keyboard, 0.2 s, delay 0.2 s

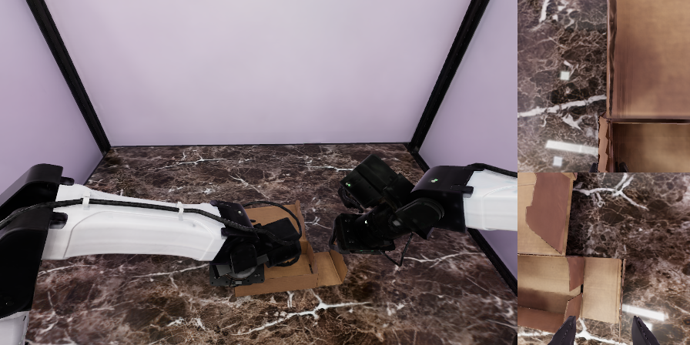R 169 481 329, -26 91 33, 97 23 11, 44. L -59 544 307, -14 90 41, 99 10 11, 9. Camera 580, -1 65 76, 100 1 0

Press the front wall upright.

L> d1 s1 x1
